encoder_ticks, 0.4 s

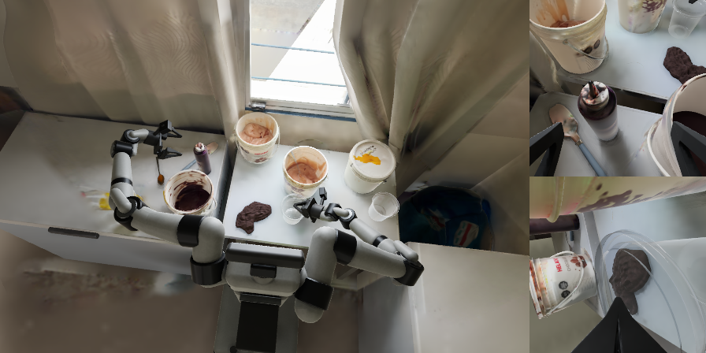R joints -13 79 -44 -125 124 24 -3, 347 -109 123, 35 79 -51, -21 -46 -86, 0. L joints -42 67 -31 -62 42 -14 -91, 482 391 292, 19 -79 -58, -97 -23 0, 85. Camera -164 -1 1346, 46 3 -89, 11 -99 2
1905,2943,1545,631,3461,2319,2017,0,1569,2811,1699,1338,2530,1892,1013,85

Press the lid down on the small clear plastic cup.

1915,2925,1545,652,3441,2323,2011,0,1569,2811,1699,1338,2530,1892,1013,86
